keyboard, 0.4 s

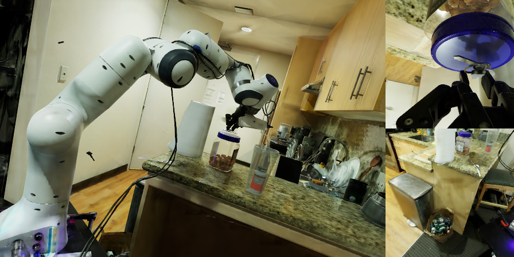R 229 135 1214, -18 71 68, -95 4 -30, 25. Camera 341, 4 15 99, 97 -26 0

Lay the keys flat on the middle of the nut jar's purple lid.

> w1 x25
